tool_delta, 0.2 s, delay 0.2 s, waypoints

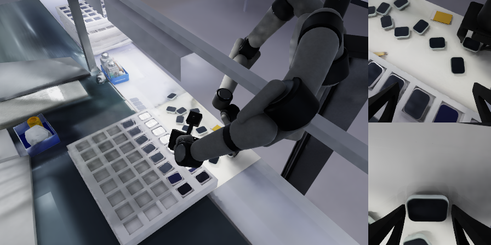R 186 843 670, 0 100 0, 65 0 -76, 56. L 32 710 596, 29 70 65, 91 1 -41, 89. Camera 846, 0 71 70, 100 0 0

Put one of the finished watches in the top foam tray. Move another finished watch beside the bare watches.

R500500492500500501506 L500500499499499500492
